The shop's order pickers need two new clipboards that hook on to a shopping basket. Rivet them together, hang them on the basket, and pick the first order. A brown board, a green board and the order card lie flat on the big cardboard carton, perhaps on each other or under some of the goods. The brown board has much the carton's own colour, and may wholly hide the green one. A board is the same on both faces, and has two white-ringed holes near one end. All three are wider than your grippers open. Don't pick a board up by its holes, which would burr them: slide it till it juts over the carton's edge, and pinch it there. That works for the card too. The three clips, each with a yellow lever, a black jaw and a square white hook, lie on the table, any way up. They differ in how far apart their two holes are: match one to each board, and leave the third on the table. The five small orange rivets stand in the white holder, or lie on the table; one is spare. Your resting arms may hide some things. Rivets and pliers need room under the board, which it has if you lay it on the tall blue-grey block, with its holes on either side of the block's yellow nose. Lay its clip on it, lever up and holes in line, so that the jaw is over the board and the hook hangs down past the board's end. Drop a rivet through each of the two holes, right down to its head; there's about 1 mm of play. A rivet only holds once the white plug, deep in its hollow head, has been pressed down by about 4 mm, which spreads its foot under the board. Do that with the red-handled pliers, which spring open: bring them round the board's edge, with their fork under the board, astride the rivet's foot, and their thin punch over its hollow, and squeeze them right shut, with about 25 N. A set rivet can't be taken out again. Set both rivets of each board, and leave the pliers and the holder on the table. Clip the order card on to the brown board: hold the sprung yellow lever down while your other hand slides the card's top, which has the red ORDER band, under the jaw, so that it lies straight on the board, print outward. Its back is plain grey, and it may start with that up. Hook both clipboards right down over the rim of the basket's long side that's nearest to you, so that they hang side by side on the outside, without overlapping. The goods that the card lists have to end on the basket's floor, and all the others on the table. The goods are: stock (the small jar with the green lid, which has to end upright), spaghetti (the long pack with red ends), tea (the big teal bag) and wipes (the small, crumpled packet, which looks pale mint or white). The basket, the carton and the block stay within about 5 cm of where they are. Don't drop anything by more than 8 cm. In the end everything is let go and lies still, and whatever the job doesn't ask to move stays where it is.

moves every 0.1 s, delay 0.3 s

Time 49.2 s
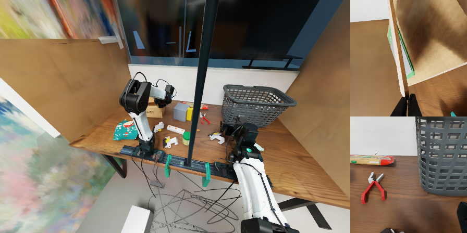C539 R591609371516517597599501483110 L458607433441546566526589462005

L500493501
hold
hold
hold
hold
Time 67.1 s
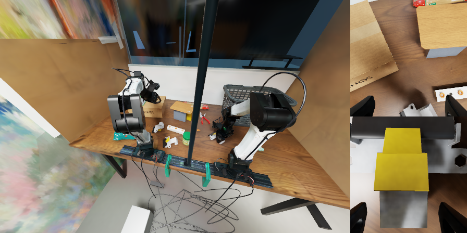C539 R586650365501600499585500553072 L467593412537571560585500448070

R500499500500500500460
R500499500500500500460
R500499500500500500460
hold
hold
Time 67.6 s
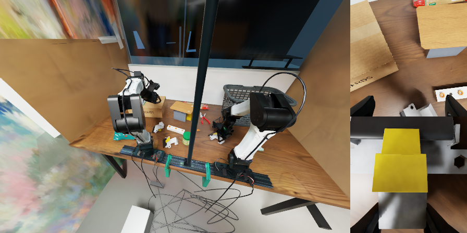C539 R586650365501600499585500553041 L467593412537571560585500448070

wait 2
R500484501
R500469501
R495457516505497501490
R490451536510495502490
R483459544511492504490
R476469545510489506490
R471478543508488507490
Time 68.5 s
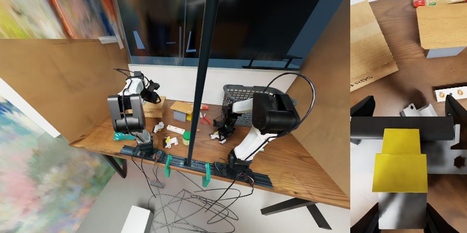C539 R586642364501600496585502553041 L467593412537571560585500448070

R475486532505490506490
R474485532505490507490
R473483535506489507490
R470480541507488508490
R474484533506490507490
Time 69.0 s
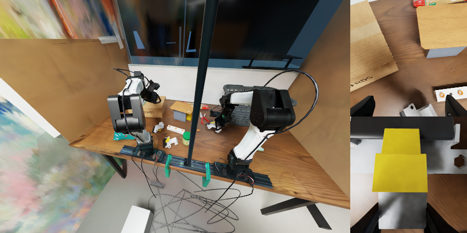C539 R580632378497600506579499562041 L467593412537571560585500448070

R473484533506490507490
R471483534505489507490
R468480540506487507490
R473483532506489507490
R472484531506489507490
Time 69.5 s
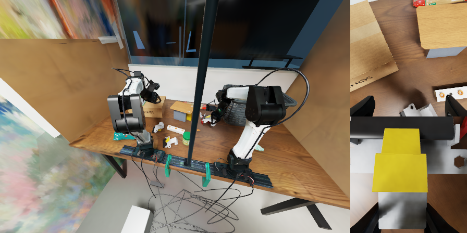C539 R573626390490599511571499570041 L467593412537571560585500448070

R470483533506488507490
R466480539506487508490
R471484530505489507490
R471484531506489507490
R469484533506488508490
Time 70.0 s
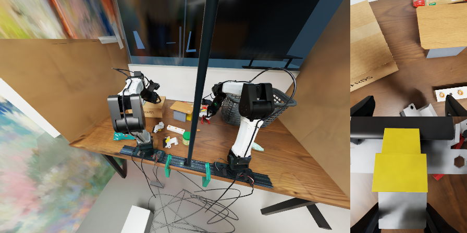C539 R566621403484597515562498578041 L467593412537571560585500448070

R465482538506487508490
R469486528505489507490
R469497523504490507490
R471504518503492506490
R471509518503493505490
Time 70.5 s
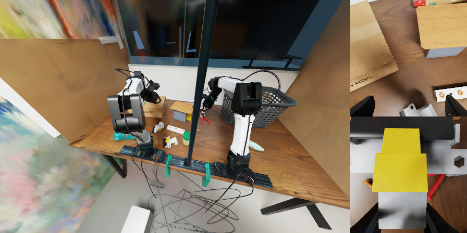C539 R558615416476595519553496585041 L467593412537571560585500448070

R475506514503495505490
R478504511503496504490
R480503510502497504490
R481506508502498504490
R481507508501498504490
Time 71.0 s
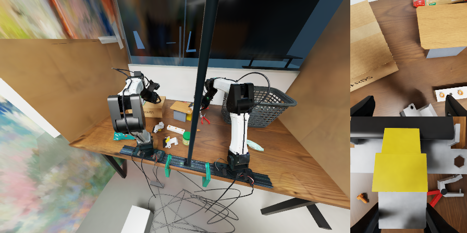C539 R553618421473594519547496588041 L467593412537571560585500448070

R482507505501498503490
R483510503499498503490
R483512503499499503490
R484512501498499503490
R486510500498499503490
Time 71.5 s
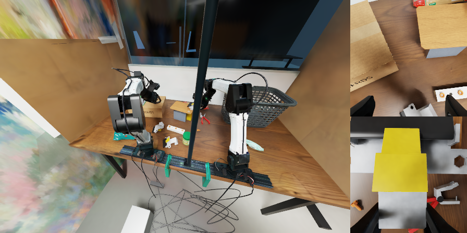C539 R550620424472593522546493589041 L467593412537571560585500448070

R487509498497499503490
R487508498498499503490
R487508499498499503490
R487507499498499503490
R489506498498499503490
R493503499
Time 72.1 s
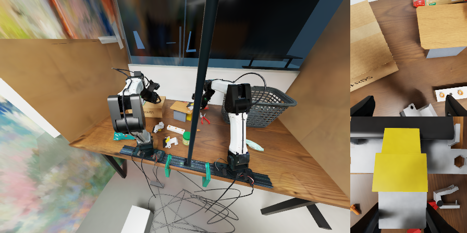C539 R549621425471593522546493589041 L467593412537571560585500448070

R497501500
hold
hold
hold
hold
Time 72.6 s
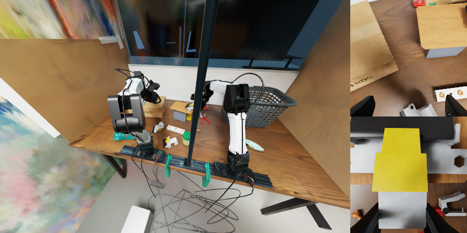C539 R546623424469593520545496589041 L467593412537571560585500448070

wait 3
R500503500
R499506501499500500490
R499508500498499500490
R498509501
R498505501
R497503502500498501490
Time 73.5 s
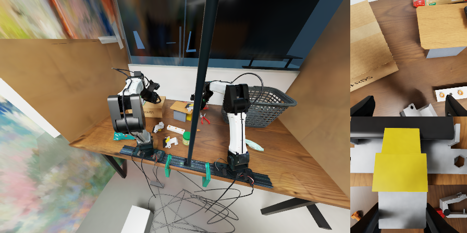C539 R546624424469593520545497589041 L467593412537571560585500448070

R497502502
R498502502
R499500502
R499500502
R499500502
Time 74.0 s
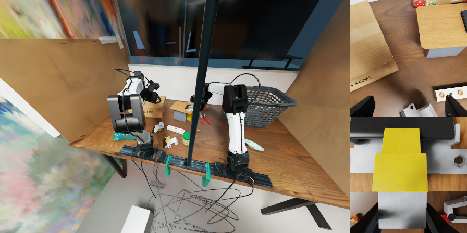C539 R545627424468593517545499589041 L467593412537571560585500448070

R499500502
R499500502
R499500502
R499500502
R500500502
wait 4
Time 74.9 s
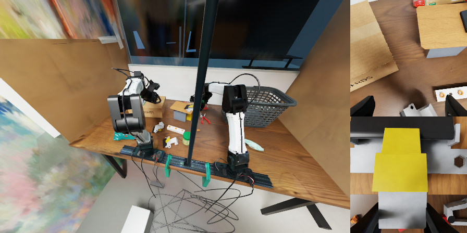C539 R545627425467593517544499590041 L467593412537571560585500448070

R501500500500500499535
R501500500500500499535
R501499500500500500529
R502496501
R502494501
R502494501
R502494501
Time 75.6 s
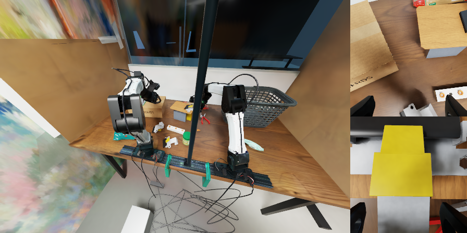C539 R544629425467593516543500590075 L467593412537571560585500448070

R505486499
R508478497
R511467496
R514458497503501500500
R508451490505500501500
R499449482506498501500
R485463475505497501500
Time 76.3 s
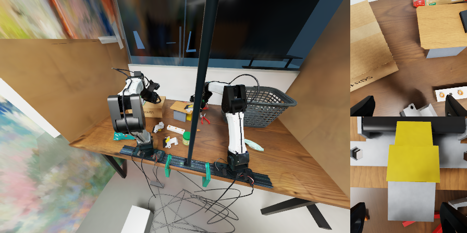C539 R546625422468594512542503591075 L467593412537571560585500448070

R474479473504496501500
R465496469501495500500
R476505476
R477509480498499500460
R474510482500499500460
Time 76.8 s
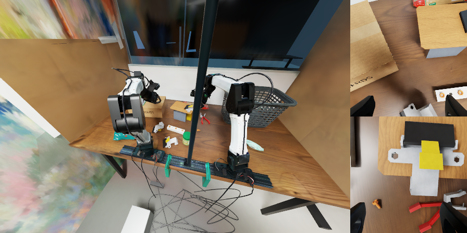C539 R542611415466593517538497592075 L467593412537571560585500448070

R466511478500498500470
R475507481499499500488
R476509483499500500495
R474512486499500500500
R468516483499499500500
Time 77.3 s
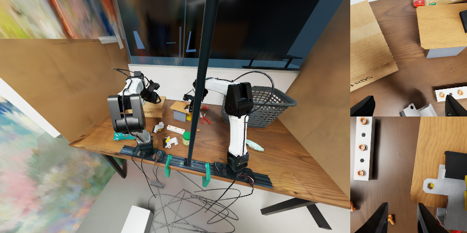C539 R529615409465593514531497595027 L467593412537571560585500448070

R476513485
R478518486497500499500
R475522489497501499500
R467529486497499499500
R477529487495500498500
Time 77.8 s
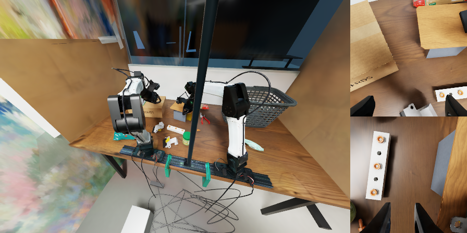C539 R517618405463592515527495596024 L467593412537571560585500448070

R479532488495501498500
R476532492496501498500
R469536491496500498500
R478531491495500497500
R479525496497501499500
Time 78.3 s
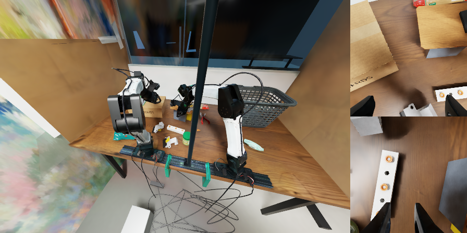C539 R505622403461591515524494597024 L467593412537571560585500448070

R478517502
R475517502500501501500
R477519498
R482517499
R489516500
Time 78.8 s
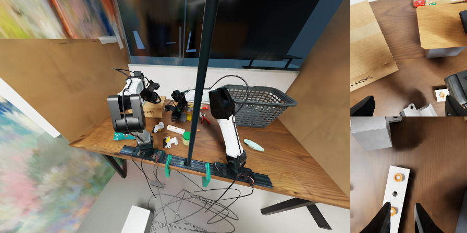C539 R495632401462592511521497598024 L467593412537571560585500448070

R494515501500501500500
R497515501
R499518498
R500521497498501498500
R500522495498501498500
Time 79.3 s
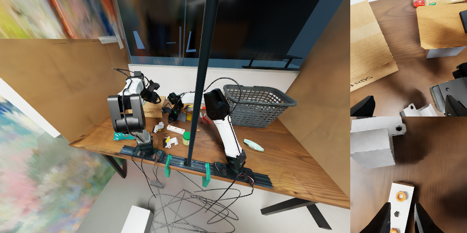C539 R489636401461591512520496598024 L467593412537571560585500448070

R501523494497501497500
R503522492496501497500
R504520492496501497500
R504518492497501497500
R504517493497501497500
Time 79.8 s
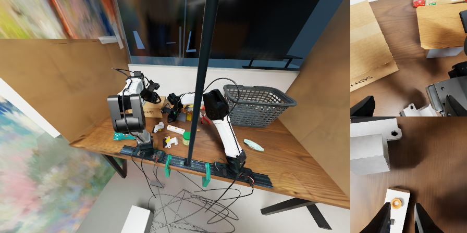C539 R487638402460591513520495598024 L467593412537571560585500448070

R504517492497501497500
R503516492497501497500
R503514493497501498500
R502509496
R501504499
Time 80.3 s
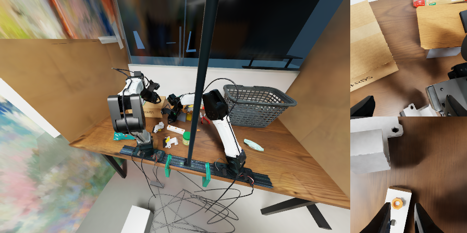C539 R488640402461591513520495598024 L467593412537571560585500448070

hold
hold
hold
R500504500499500499500
R501508499
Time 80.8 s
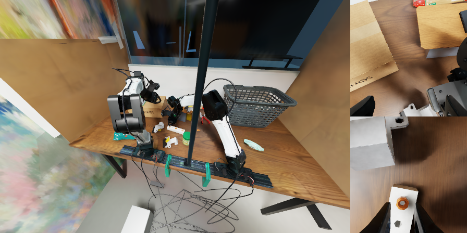C539 R488642400462592511521497598024 L467593412537571560585500448070

R501509499498500499500
R501508499
R500508499498500499500
R500508499
R500506500
R499502501
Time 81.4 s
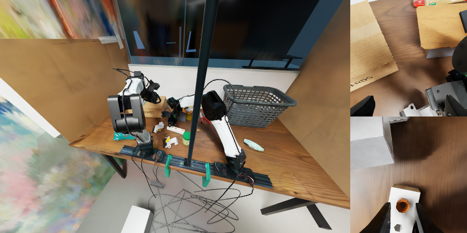C539 R489646400464593509521498598024 L467593412537571560585500448070

R498500501
R498499501
R498499501
R498498501
R498498501
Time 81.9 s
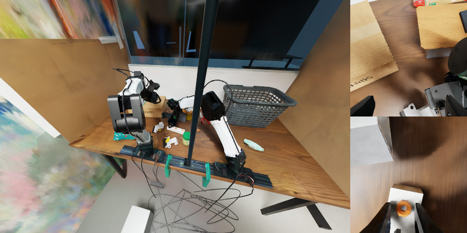C539 R489648400465593508521500598024 L467593412537571560585500448070

R498498501
R498498501
R498498501
R498498501
R498498501
R498498501
R498498501
R499498501
hold
R499498500
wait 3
R500500500
R500502500
hold
hold
R501502499
R501502499
R501502499
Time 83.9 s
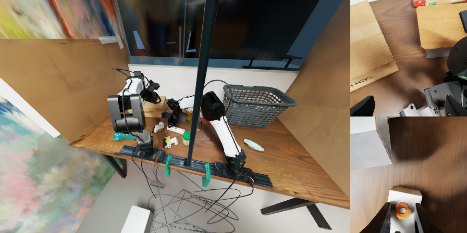C539 R488648400464593508521499598024 L467593412537571560585500448070

R502502499
R502502499
R502502499
R502502498
R501502499
R502502498
R502502498
R502502498
R501501499
hold
R501502499
R501504499499500499500
